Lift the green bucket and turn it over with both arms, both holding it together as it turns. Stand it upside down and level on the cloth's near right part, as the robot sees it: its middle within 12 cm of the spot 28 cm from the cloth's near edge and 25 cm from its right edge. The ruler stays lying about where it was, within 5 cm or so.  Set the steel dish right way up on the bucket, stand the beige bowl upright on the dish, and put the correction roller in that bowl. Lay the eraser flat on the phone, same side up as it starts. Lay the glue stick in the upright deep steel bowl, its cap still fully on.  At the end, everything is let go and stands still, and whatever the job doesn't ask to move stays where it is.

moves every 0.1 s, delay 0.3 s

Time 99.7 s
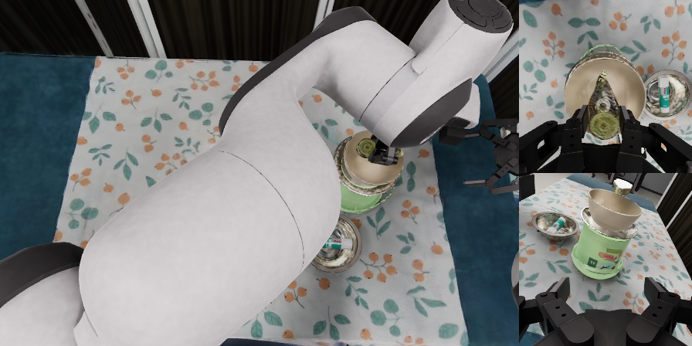C568 R606671327412547506491470595085e589582252 L558654326500600500479500402035e474570242

L501524502
L502523504
L504520506
L505520507
L505519508
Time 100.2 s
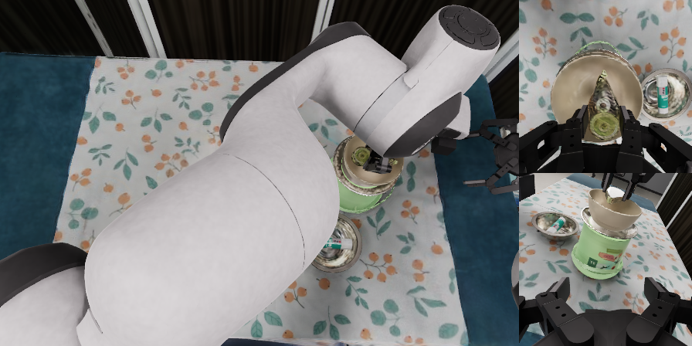C568 R606671327412547506491470595085e589582252 L557660324498600499479499402035e474570242

L506519508
L506519509
L507519509
L507519509
L507516509
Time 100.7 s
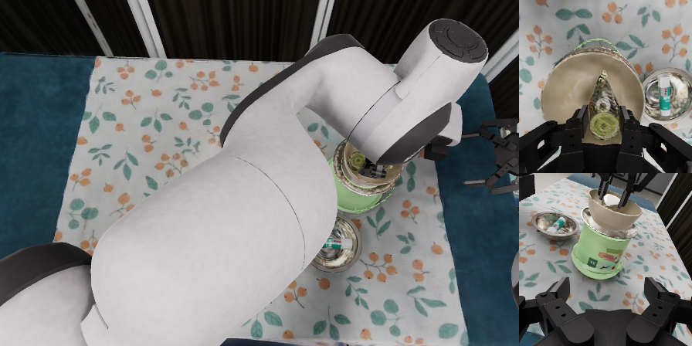C568 R606671327412547506491470595085e589582252 L556664323498600499479499402035e474570242

L507513509
L507511509
L507509509
L506509508
L505506507
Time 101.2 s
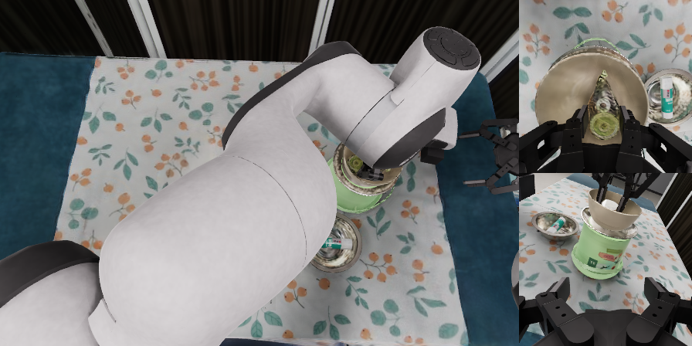C568 R606671327412547506491470595085e589582252 L556667323499600499479499402035e475571243

L504503506
L503499505
L502498503
L501498501
L499498499
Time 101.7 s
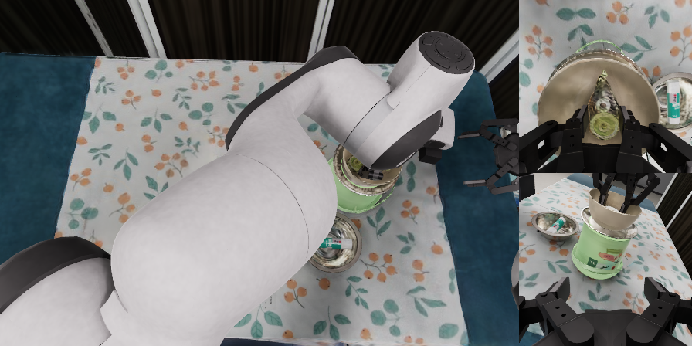C568 R606671327412547506491470595085e589582252 L557670325500600500479500402035e475573244

L499499498
L498500497
L498500497
L498500498
L499499498
hold
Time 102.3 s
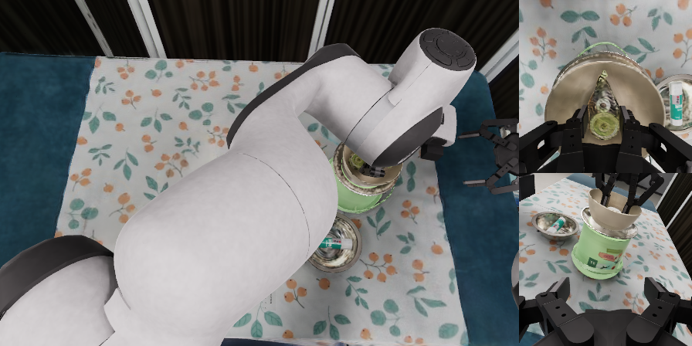C568 R606671327412547506491470595085e589582252 L558669326501600500479500402035e476574244

hold
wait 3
L499499500500499500514
L499499500500499500513
L499499500500499500513
L499499500500500500507
